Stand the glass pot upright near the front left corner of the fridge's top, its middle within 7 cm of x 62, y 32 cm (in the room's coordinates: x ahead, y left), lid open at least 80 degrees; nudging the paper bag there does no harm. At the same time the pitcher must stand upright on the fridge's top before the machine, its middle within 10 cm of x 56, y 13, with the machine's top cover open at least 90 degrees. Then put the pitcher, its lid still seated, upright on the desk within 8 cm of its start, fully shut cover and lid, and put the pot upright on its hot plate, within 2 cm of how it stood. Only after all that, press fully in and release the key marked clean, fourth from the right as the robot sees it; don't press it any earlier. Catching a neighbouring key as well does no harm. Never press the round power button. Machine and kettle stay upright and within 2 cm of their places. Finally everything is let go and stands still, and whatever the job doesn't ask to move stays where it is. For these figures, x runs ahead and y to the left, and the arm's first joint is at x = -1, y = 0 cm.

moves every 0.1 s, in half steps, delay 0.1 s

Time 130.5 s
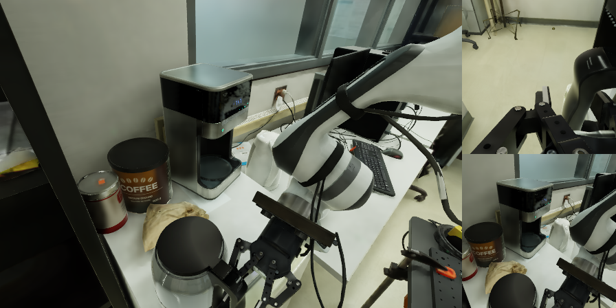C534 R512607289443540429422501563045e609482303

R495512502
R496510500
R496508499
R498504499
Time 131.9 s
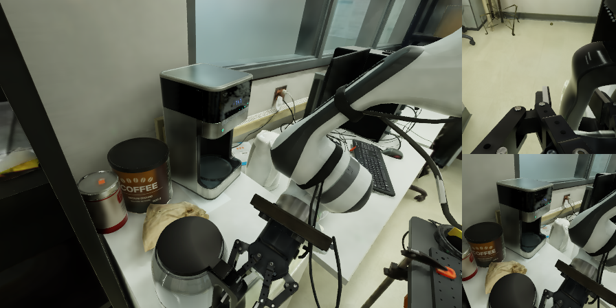C534 R511609290442543430423501564042e608483302

R501498498500500500460
R501498498500500500468
R503498499500500500478
R503498499500500500481
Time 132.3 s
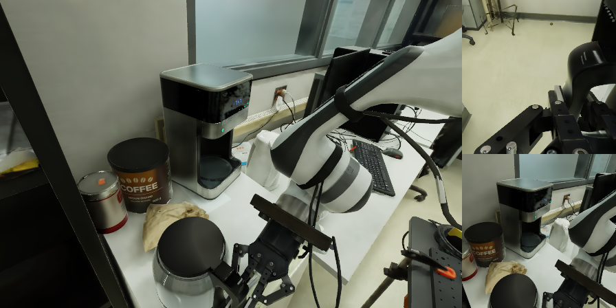C534 R511609290442543430423501564020e608483302

R502498501499500502481
R502498501499500502481
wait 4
R506488507
R510476513500502500490
R522458543500508500490
R531438568500516500490
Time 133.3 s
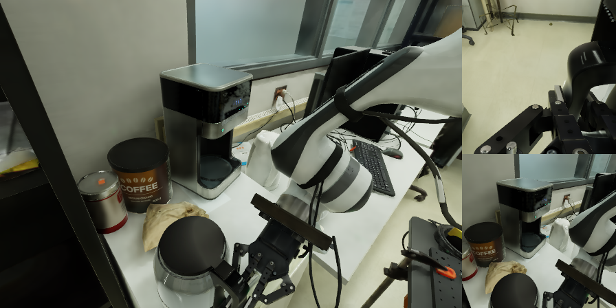C534 R511609291442543431424501564020e609482302

R539428586499522502490
R539420593497526501490
R535416591497528503490
R532420588497528503490
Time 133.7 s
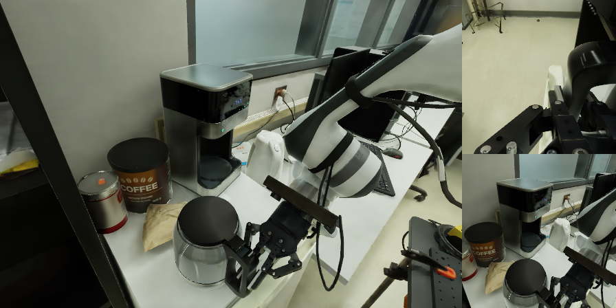C534 R516606303436544437430500571020e613479304

R529426584497528503490
R529430584497528501490
R528438586497528501490
R527442590497526503490
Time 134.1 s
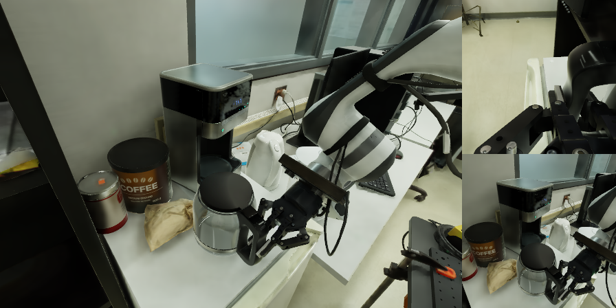C534 R522602319428544447441500581020e619475306

R526446592497526503490
R516450564497520503490
R516452564497518503490
R514452568497520503490
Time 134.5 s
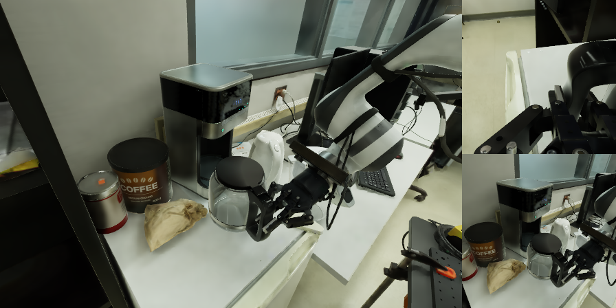C534 R527600331422544455450500587020e623473309

R517452578497522503490
R513454565499518504490
R512454563499518504490
R507456554499516504490
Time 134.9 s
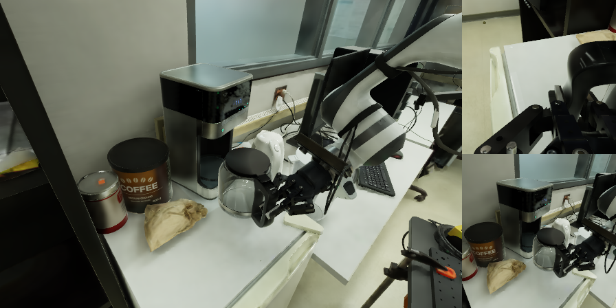C534 R530600341419544462457500590020e624473311

R504456551499516504490
R503456546499516504490
R501458541497514503490
R499458534497512503490
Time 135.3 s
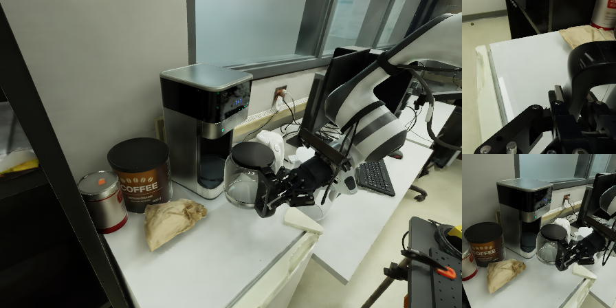C534 R532600348417544467463500593020e625473312

R497458529497510503490
R496460526499508504490
R496460526499508504490
R496462526499510504490
